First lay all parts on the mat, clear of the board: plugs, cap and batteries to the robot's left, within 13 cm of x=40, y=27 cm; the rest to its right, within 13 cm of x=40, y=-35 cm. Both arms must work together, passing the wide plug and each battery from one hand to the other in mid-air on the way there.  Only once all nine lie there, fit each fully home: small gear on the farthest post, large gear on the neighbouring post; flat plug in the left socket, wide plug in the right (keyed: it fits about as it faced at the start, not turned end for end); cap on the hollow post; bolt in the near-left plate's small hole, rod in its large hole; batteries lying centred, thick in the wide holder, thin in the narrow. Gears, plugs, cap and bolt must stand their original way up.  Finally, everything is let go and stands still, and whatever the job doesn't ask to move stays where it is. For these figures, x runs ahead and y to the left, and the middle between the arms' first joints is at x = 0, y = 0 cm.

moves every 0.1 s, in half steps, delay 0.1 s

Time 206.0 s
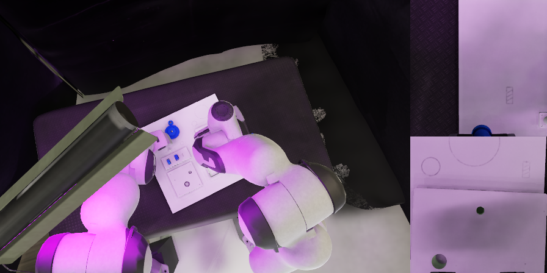C577 R517792321500600500587500549027e546654252 L449795300500600500589500546012e449658223

R571490491 L556506509
R575492492499504502500 L551512510
R579494491 L547520511
R590496490 L546526513
R571494493 L536528512
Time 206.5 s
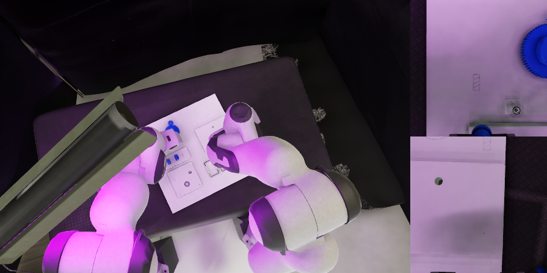C577 R532792320500600500588500548027e551652250 L459795301500600500589499546012e452658224

R569502492502502501500 L532532511
R562506494 L528534512
R560512494500502500500 L523534513
R555512495 L523532513
R540508499 L518526511
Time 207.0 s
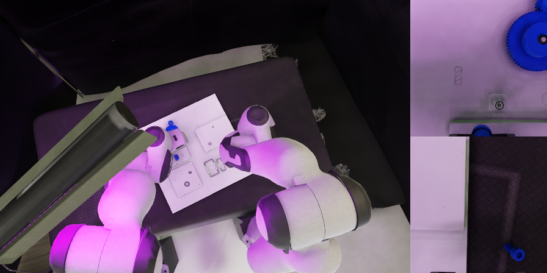C577 R544793318500600500588500548027e555651250 L464798301500600499589500546012e454660226

R531510500 L512522510
R527512501 L507518510
R525516501 L507516510
R524518503 L507516510
R524518503 L506516508
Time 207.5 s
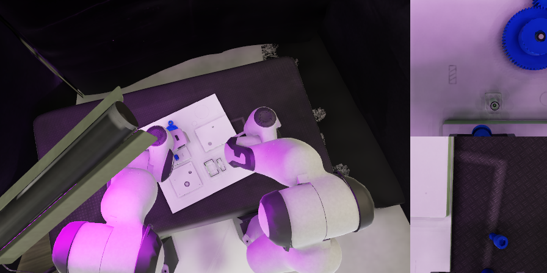C577 R548794318500600501588500548027e556651251 L465798302500600499589501546012e455661227

R524520505500506500500 L506516508
R524520505 L503512505
R520518503 L501506504
R515516504
R509512505 L498496501
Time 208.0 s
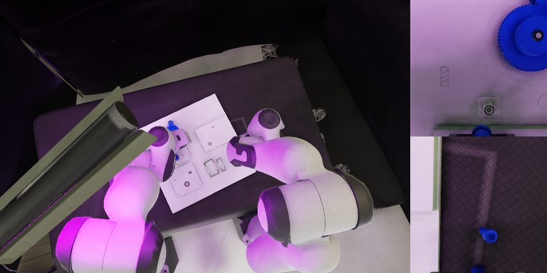C577 R551796317500600501588500547027e555652252 L466801303500600500589500546013e455662229

R505510505 L498496501
R505508505 L498496499
R505508505 L499496498
R503508505 L501498498
R502506507 L501498496
